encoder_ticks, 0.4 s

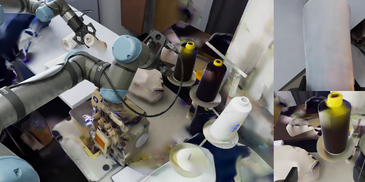R joints -80 -87 -105 -31 87 14, 641 -336 412, 75 7 -66, -3 -99 -13, 87. L joints -70 -121 -86 -68 42 -35, 725 213 171, 22 -71 -67, 78 -29 56, 64. Camera 49 -720 1014, 51 43 -74, 69 -73 5
1140,1062,853,1695,3040,2203,87,1253,673,1064,1270,2525,1652,64

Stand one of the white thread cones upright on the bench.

1239,1023,884,1601,3075,2276,88,1260,654,1071,1149,2414,1388,24
